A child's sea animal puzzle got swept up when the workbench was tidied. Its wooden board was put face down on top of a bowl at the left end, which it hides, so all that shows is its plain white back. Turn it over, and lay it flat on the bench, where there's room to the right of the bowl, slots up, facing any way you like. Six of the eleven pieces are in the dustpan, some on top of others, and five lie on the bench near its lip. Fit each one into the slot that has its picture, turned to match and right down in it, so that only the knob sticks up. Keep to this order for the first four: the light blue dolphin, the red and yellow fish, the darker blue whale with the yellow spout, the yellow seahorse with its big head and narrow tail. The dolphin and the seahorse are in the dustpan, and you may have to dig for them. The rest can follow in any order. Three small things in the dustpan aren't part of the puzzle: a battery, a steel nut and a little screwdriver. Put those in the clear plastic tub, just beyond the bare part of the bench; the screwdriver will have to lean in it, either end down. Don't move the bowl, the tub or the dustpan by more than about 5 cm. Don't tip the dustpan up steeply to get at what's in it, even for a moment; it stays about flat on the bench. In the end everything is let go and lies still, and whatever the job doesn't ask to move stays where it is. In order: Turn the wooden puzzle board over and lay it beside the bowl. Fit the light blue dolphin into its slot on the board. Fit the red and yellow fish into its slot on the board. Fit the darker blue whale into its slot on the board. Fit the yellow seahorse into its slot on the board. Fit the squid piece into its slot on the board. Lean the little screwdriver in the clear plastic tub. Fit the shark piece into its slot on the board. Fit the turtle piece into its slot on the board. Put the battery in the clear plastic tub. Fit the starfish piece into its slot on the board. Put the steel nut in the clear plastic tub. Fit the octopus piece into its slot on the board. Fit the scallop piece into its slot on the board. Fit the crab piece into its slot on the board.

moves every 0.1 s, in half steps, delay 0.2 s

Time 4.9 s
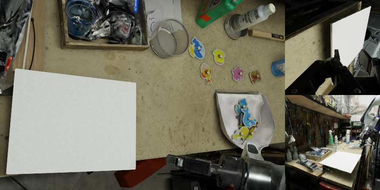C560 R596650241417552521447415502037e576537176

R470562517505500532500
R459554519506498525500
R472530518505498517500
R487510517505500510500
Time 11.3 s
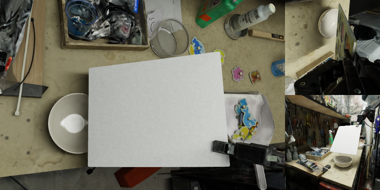C560 R596603249438577518422438497008e569529142

R517468513508494439492
R512474509509492441492
R505486504511492442492
R502498501511492442492
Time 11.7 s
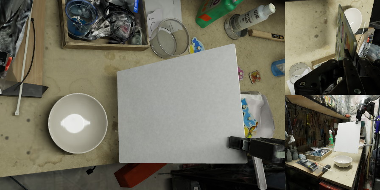C560 R599596251463591518407463495008e566529134

R497510497511494440492
R493516495511492440492
R489524494513492441492
R489530494513490441492
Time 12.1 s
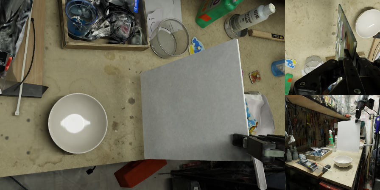C560 R599596252490598519401491492008e561530127

R489538494513490441492
R491542495513490441492
R491548495513488441492
R493554495513488441492
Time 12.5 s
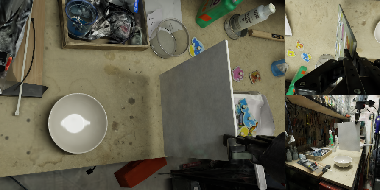C560 R597600252517596522402519491008e555531121

R491562495513488441492
R489570496511486442492
R487578495511486442492
R488584498511486442492
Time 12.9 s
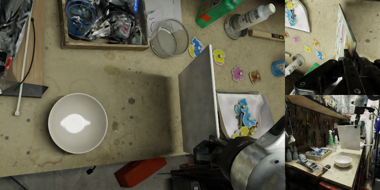C560 R596609251544586525412547491008e548532119

R490560498509486459492
R490564498507486462492
R490568503507488462492
R489564507506488466492
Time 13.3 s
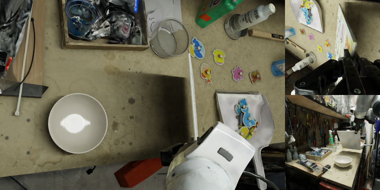C560 R596621250563572528426567492008e539533122

R480578508504488467492
R476584508504488467492
R473582509503488469492
R471586509502488471492
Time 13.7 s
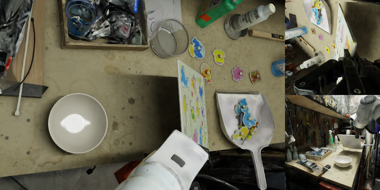C560 R595631250576558531441581495008e532533130

R469586508500490470492
R467590509500490470492e571480626
R463596514500490472492e624480661
R465576521499490485492
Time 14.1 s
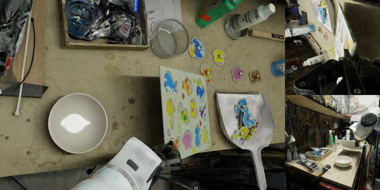C560 R593643248585542533457590496008e533532143

R470558525496492499492
R478536526496494505492
R484528520496494505514
R482532515495492507507
